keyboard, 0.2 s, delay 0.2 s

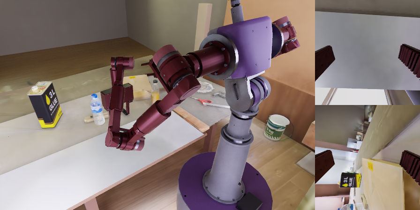R -106 656 1522, -96 21 17, 25 95 19, 92. L -207 645 897, -1 100 -2, 78 2 63, 92. Camera 804, 0 55 84, 100 0 0

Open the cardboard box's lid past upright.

R> f3 s1
